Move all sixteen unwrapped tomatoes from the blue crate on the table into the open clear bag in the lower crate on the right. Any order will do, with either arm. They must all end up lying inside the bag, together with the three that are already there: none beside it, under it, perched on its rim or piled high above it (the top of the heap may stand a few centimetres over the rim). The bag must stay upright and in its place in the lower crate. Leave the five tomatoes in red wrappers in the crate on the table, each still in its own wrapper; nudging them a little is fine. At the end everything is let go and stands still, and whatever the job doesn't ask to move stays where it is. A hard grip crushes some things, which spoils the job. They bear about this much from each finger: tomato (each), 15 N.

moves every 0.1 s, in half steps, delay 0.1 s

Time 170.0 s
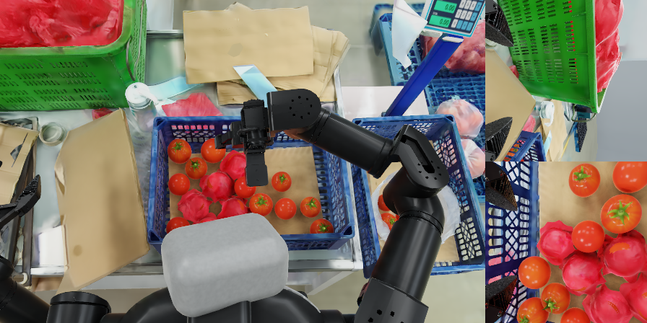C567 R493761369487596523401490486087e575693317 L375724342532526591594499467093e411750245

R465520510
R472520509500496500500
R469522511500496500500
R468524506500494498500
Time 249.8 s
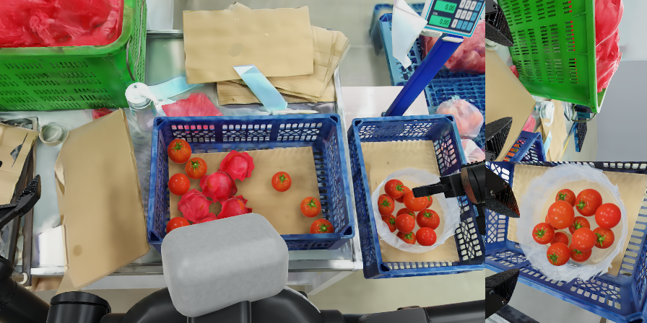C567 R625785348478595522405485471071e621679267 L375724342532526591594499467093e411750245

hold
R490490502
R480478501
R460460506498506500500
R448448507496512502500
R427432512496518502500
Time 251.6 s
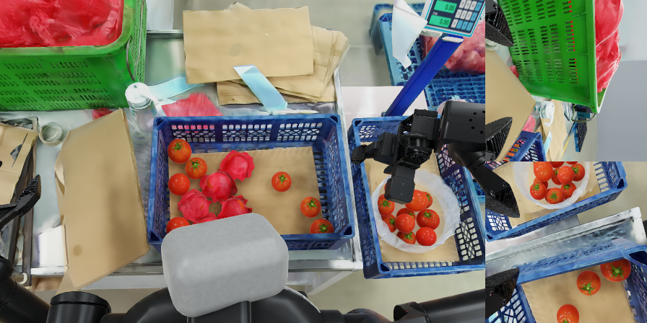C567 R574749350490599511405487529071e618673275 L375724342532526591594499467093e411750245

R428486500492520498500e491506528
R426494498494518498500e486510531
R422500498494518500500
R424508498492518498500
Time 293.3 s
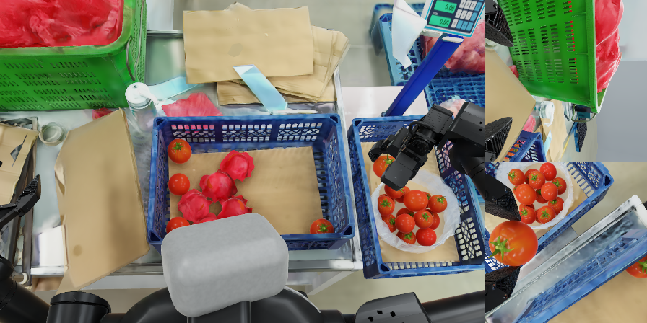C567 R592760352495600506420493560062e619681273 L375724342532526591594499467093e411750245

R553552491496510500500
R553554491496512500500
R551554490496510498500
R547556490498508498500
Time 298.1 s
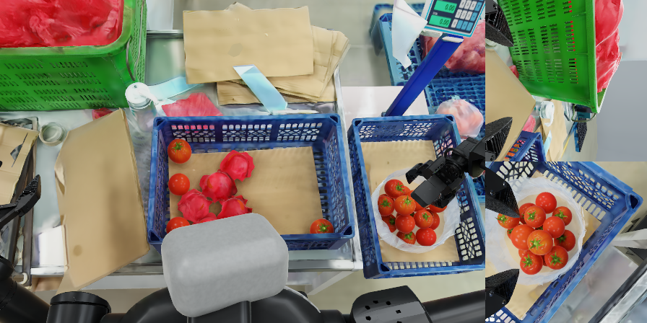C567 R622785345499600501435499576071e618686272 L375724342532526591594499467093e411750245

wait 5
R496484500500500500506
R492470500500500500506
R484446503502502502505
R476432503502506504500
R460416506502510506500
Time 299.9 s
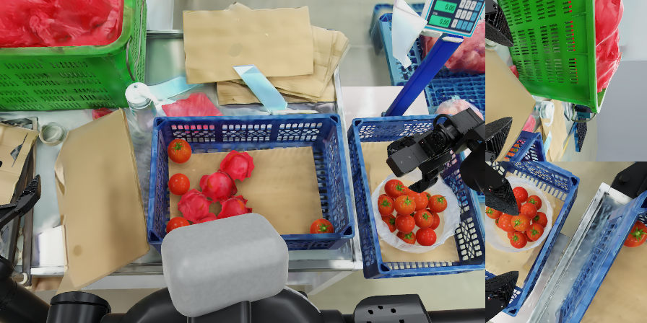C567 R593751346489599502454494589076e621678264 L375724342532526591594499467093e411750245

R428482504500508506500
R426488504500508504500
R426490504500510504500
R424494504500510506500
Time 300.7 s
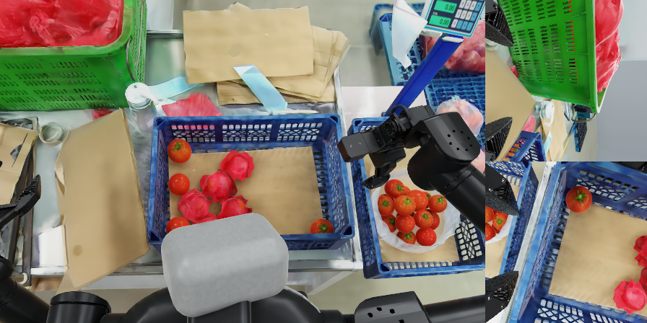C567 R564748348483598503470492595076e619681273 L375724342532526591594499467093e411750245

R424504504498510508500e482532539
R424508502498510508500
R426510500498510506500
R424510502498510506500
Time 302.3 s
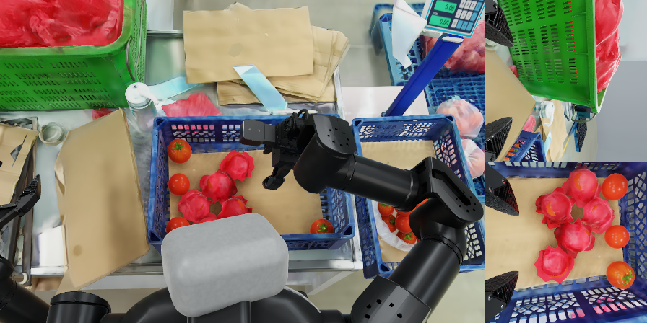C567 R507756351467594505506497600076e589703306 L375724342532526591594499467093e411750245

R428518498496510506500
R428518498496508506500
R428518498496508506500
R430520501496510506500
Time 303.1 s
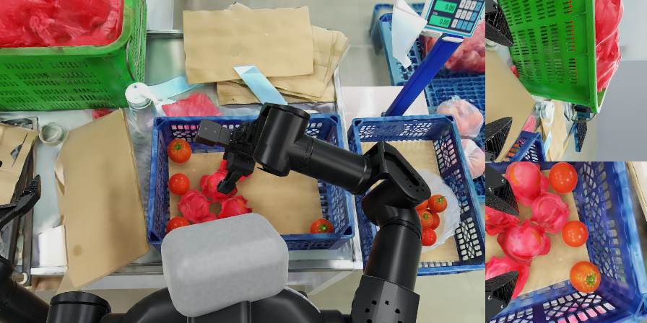C567 R479763350461592505520503598076e568706315 L375724342532526591594499467093e411750245

R434518499496508504500
R458514496498506502500
R466512496498504502500
R464512498
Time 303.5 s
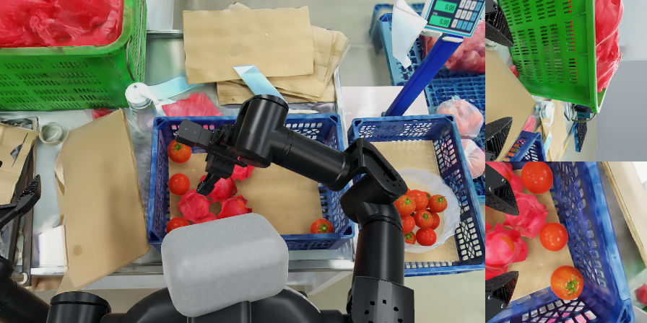C567 R470766350460591506524505597076e560707317 L375724342532526591594499467093e411750245

R460514496498502502500e474496505
R470512497e484490507
R482510501
R482510499
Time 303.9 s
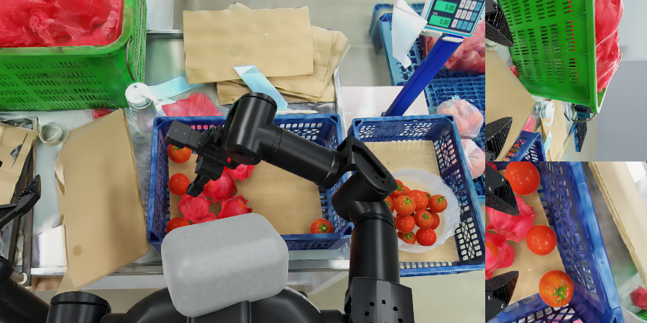C567 R463768350459591505524506597076e556707318 L375724342532526591594499467093e411750245

R482508497
R486508499e498480508
R486510499e500474510
R494510506
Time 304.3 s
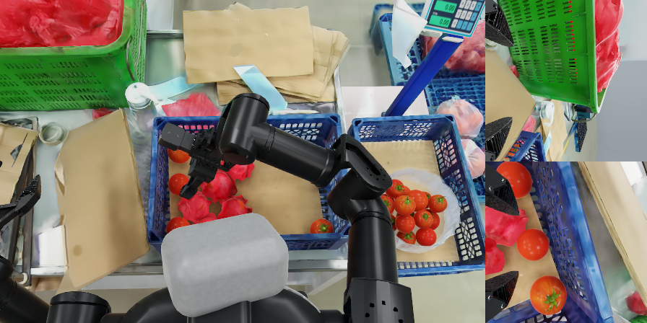C567 R460769349458591505524506597076e554705319 L375724342532526591594499467093e411750245

R494508502
R492504498
R496504500e502488504
R498504500e504488504
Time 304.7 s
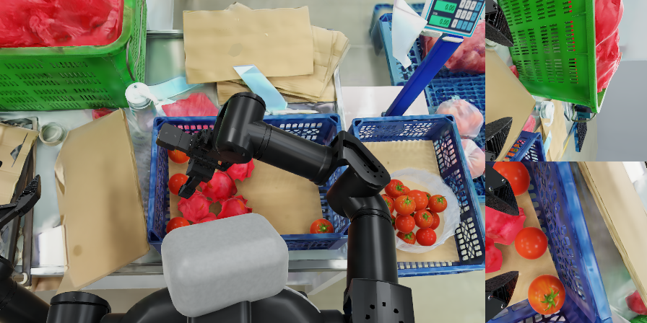C567 R458769349458591504524506597076e553704319 L375724342532526591594499467093e411750245

R506504504
R504504502
hold
hold
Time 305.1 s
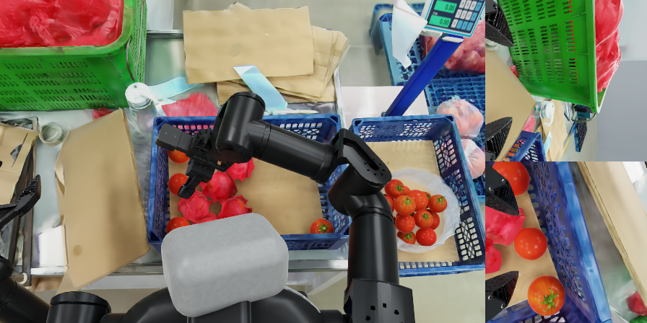C567 R459770349459591505524506597076e553703320 L375724342532526591594499467093e411750245

hold
R494516502
R488528503500502500500
R486536499
R484536499e492492504
R486534497e494486506
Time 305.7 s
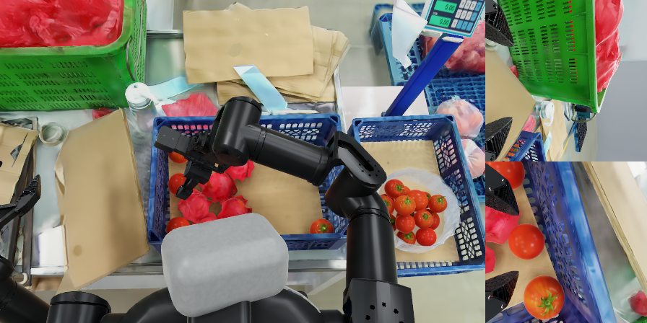C567 R455776349458591505525506597076e551704319 L375724342532526591594499467093e411750245

R494528502
R494516502
R492512502500500500495
R492514500500500500495
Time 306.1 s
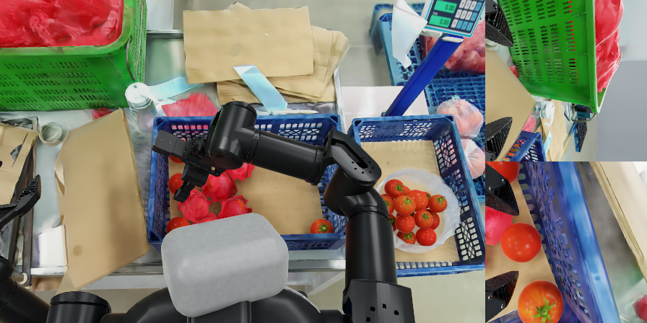C567 R454780350459591506525505597076e550703320 L375724342532526591594499467093e411750245

R494514498498500500495
R494512498498500500494e496490504
R492512500500500500494e496490504
R496510502502498500494
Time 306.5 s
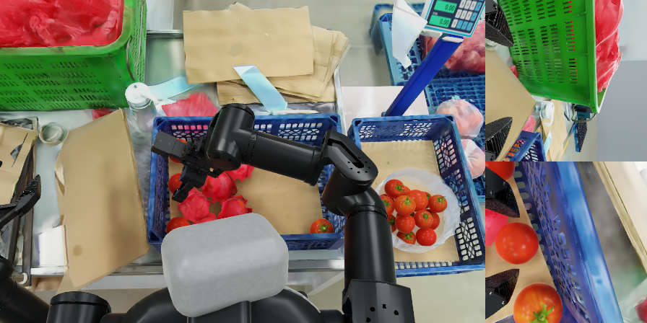C567 R453783350459591505526506596069e549703320 L375724342532526591594499467093e411750245

R496508500500498500494
R496508500500500500494
R498504502500500500494
R498500500500500500494
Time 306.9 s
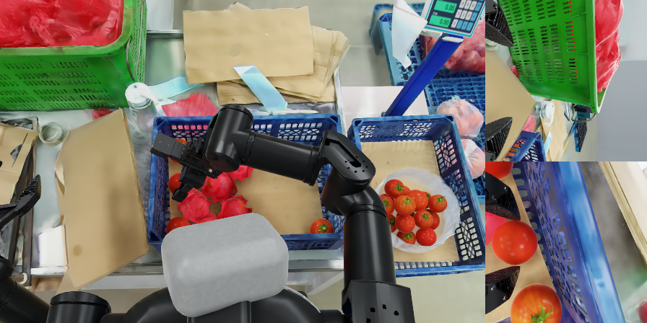C567 R453784350459591505525506597062e548702320 L375724342532526591594499467093e411750245

R498500500500500500495
hold
hold
R502482502500500500507
R504466506
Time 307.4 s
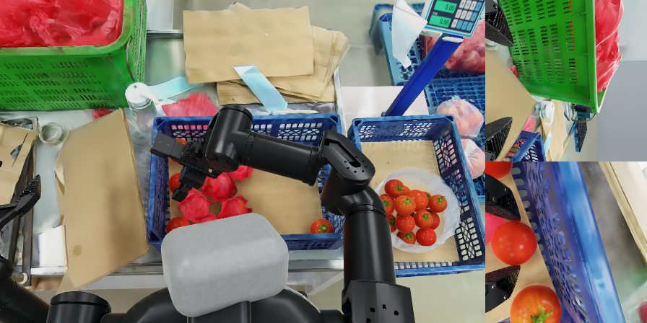C567 R453784350459591504525507597062e548701320 L375724342532526591594499467093e411750245

R503440512
R507426516
R527412515
R547408512502500498500
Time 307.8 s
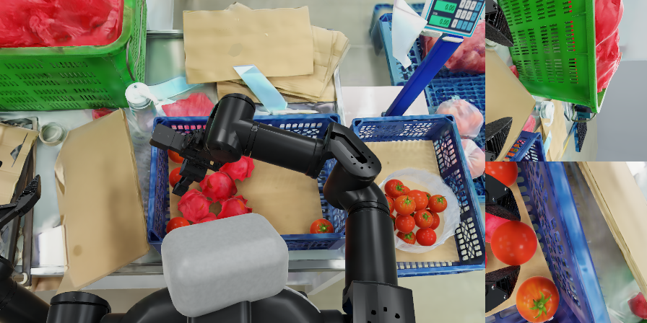C567 R456771351459591504525507597062e552696322 L375724342532526591594499467093e411750245

R568414509
R574418506502498498500e566432503
R576438504502498496500e564432499
R570450505502498494500
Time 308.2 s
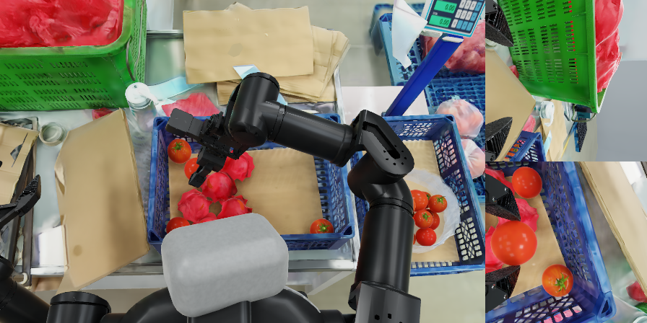C567 R470756352462592504525506597062e562686322 L375724342532526591594499467093e411750245

R566462497
R562464497502500496500
R564466495e551450484
R562464495500498498500e553444481
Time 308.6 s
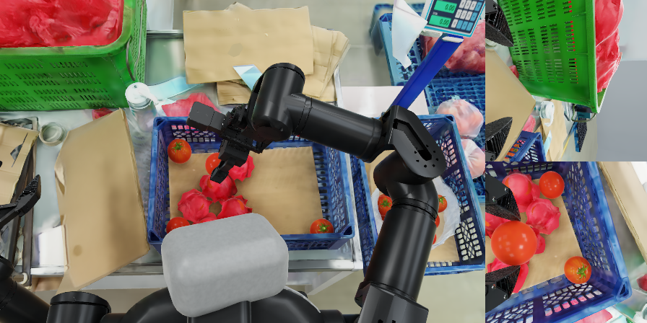C567 R483750351463593504524506597062e573678320 L375724342532526591594499467093e411750245

R572470500500498494500
R568474499502500494500
R568476495502500494500
R570478495e548460470
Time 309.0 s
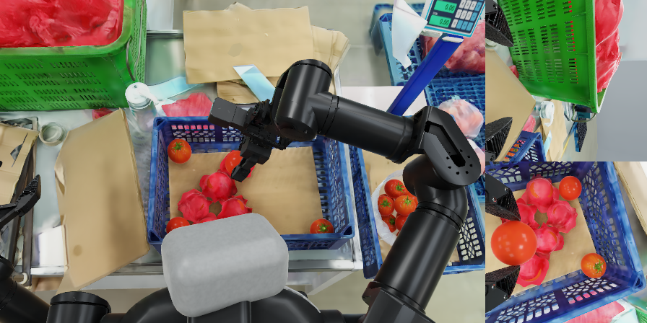C567 R497745350467594503524505597062e582671315 L375724342532526591594499467093e411750245

R570478497500498496500e548456466
R574482498500500492500
R570484497502500494500
R570486493500498496500
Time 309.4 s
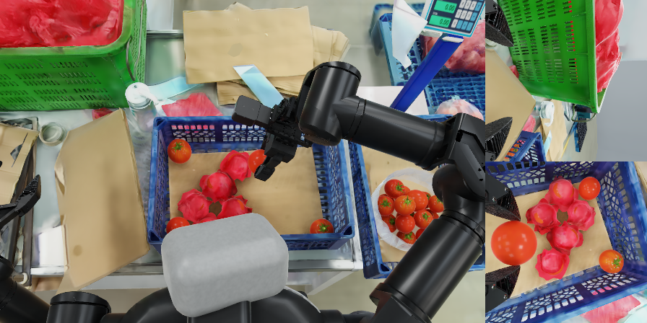C567 R511741349470596503524504597062e592665309 L375724342532526591594499467093e411750245

R572488494500498496500
R570490495500500494500
R570492493e538480458
R570494493500498494500e538482456
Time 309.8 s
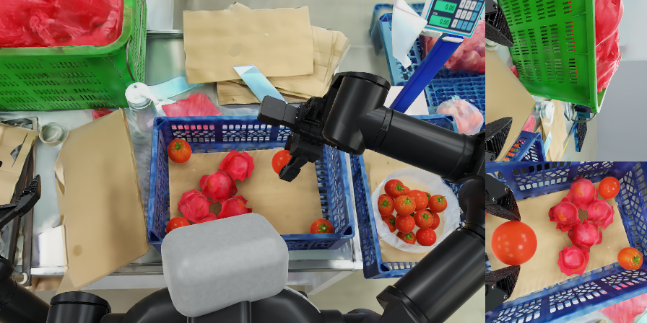C567 R525739348473596502523504597062e600663301 L375724342532526591594499467093e411750245

R574496494500498494500
R570498493500500494500
R572502494
R570502493500498496500
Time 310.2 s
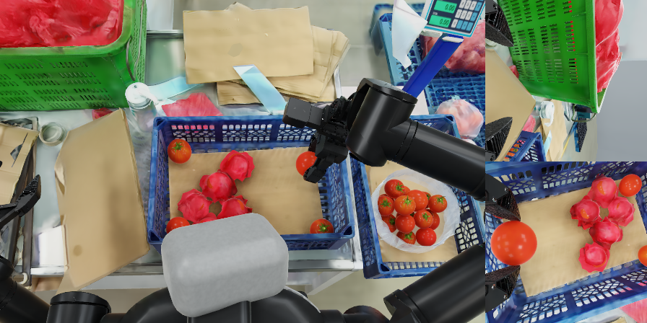C567 R540739347477597502522504597062e607662292 L375724342532526591594499467093e411750245

R573504492500498494500
R571506491
R571510491500500496500
R571512491498500494500
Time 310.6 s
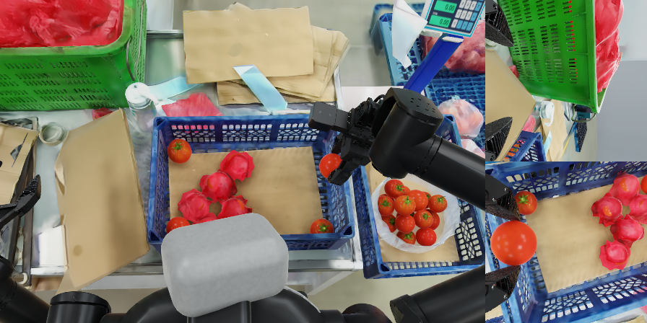C567 R555740346480598502522503598062e613664283 L375724342532526591594499467093e411750245

R569514491498500494500
R568514493500500494500
R569518491
R567520491498500496500
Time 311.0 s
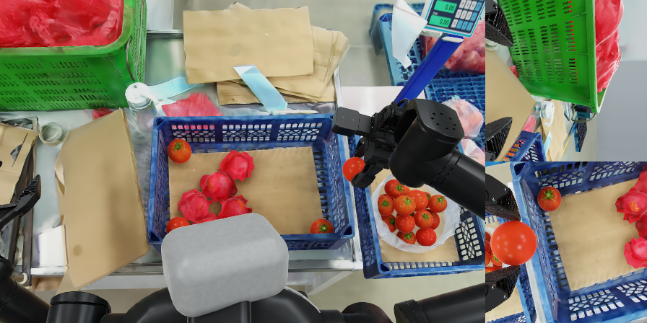C567 R568743344485599501520502598062e617667275 L375724342532526591594499467093e411750245

R568522493498500496500
R566522495500500496500
R568524493498502496500
R566526493498500496500
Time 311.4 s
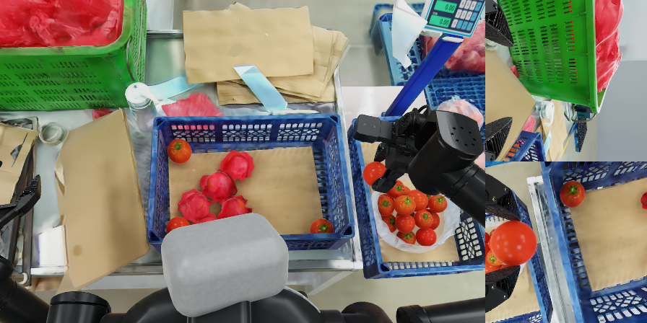C567 R582748343488599500520502598062e620672268 L375724342532526591594499467093e411750245

R566530493498500494500
R565534491
R563534491498500496500
R567534491
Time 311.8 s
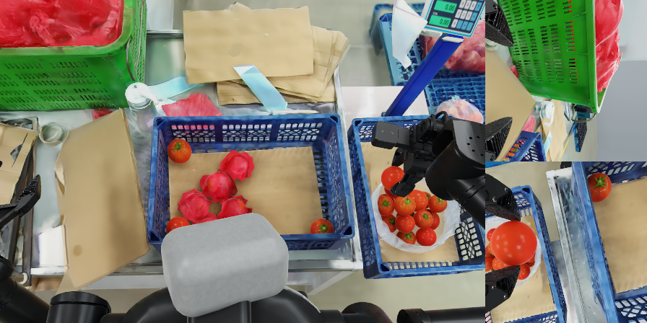C567 R595754343492600500519502598062e621676263 L375724342532526591594499467093e411750245

R563536491498500496500
R564538493498502494500
R560540493
R560542493498500496500
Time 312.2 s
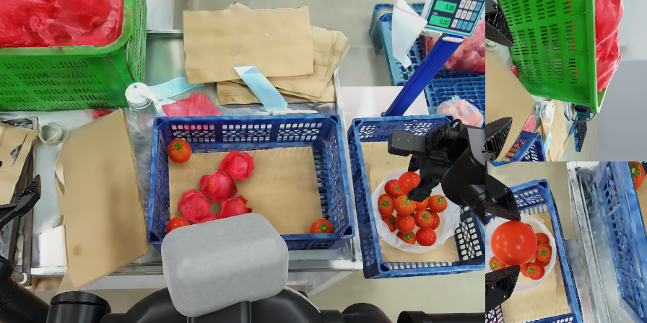C567 R607761342495600499518502598062e622678260 L375724342532526591594499467093e411750245

R561544491498500494500
R560544493
R558546493498502496500
R559548491498502496500
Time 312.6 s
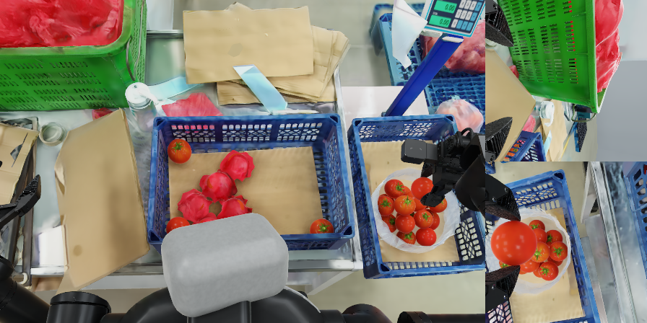C567 R619770341498600499519501598062e622679260 L375724342532526591594499467093e411750245

R552548493498500496500
R554548493498500496500
R552550493
R553552491498500496500
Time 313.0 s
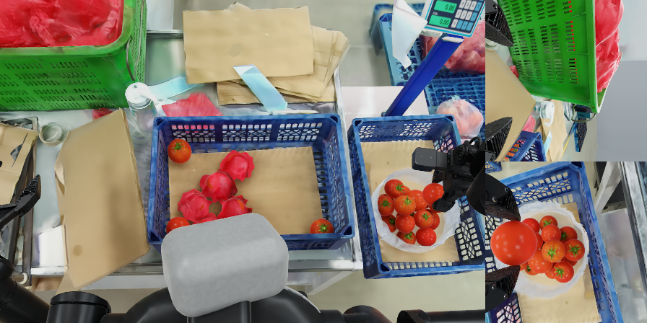C567 R630779340500600499517501598062e621679263 L375724342532526591594499467093e411750245

R553554491496500494500
R548554492
R548556492498500496500e493522528
R549558490e491528528
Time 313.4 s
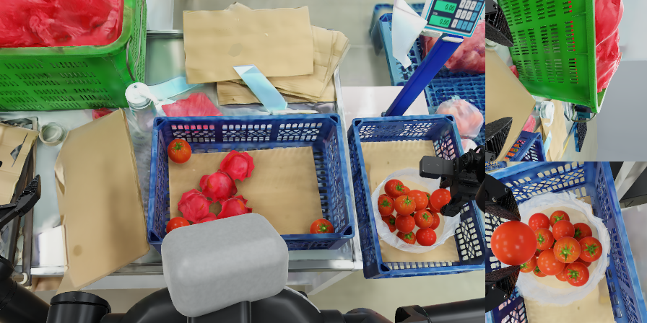C567 R640790340504600498517501599062e620680269 L375724342532526591594499467093e411750245

R543562490498502496500
R543560490
R538562492
R539562490
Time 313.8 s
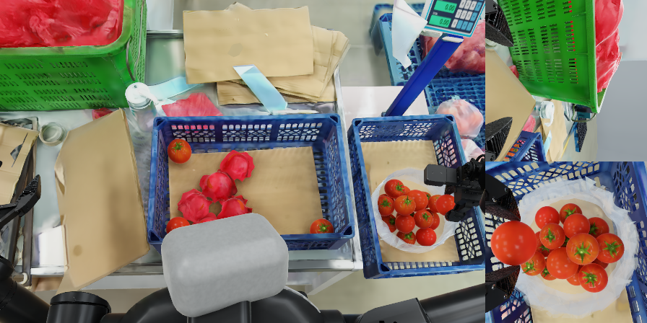C567 R647802339505600499517500599062e617685276 L375724342532526591594499467093e411750245

R525540489
R514536491
R506538498
R504540496
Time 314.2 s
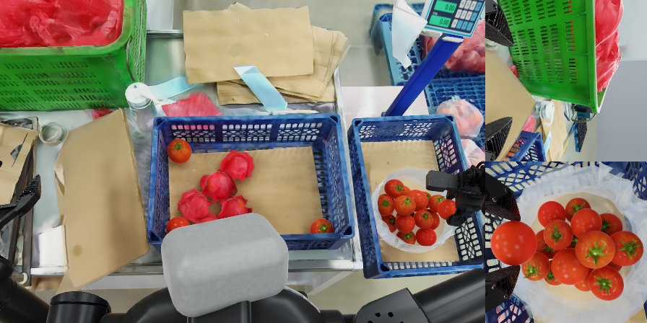C567 R651810339505600498517501598062e613691282 L375724342532526591594499467093e411750245

R506528494
R504522496
R502520500
R500518500
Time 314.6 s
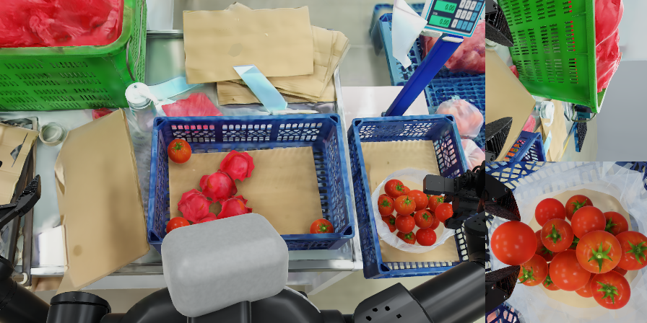C567 R651815338505600497517502598062e610696285 L375724342532526591594499467093e411750245

R502516500
R502514500
R500516500
R500514500
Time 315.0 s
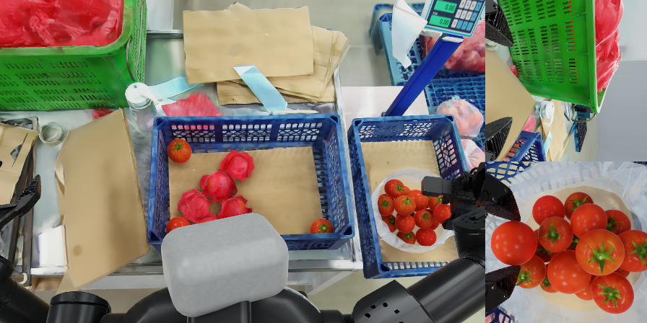C567 R652818338505600497517502598062e608700287 L375724342532526591594499467093e411750245

R500508500
hold
hold
hold
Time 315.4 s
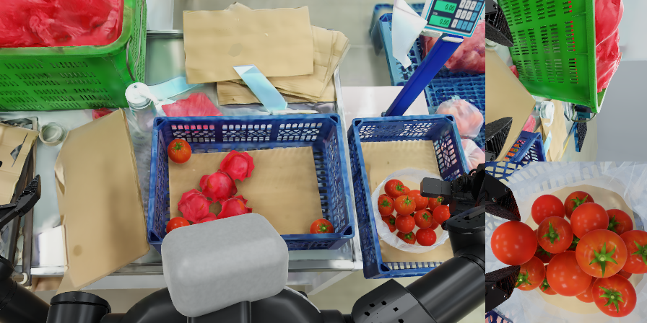C567 R652819338505600497518502598062e607702287 L375724342532526591594499467093e411750245

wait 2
R500500502500498500514
R500500500500498500510
R500496500500500500507
R500494500
